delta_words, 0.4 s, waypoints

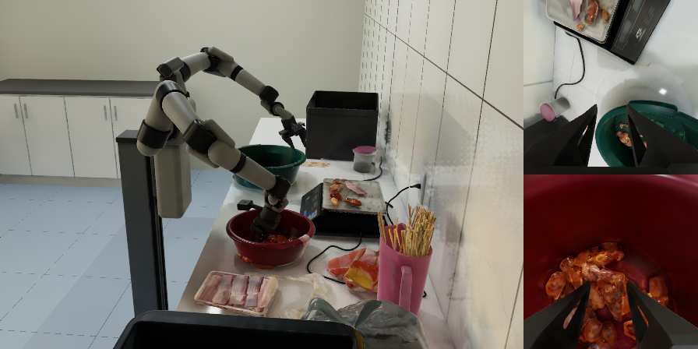R -10 800 1565, -35 93 15, 36 -1 93, 56. L 155 638 2075, 39 92 -5, -89 36 -29, 44. Camera 847, 0 34 94, 100 0 0

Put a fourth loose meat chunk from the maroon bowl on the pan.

R right 2 down 2 tipaway 0 open 1 L right 0 open 1
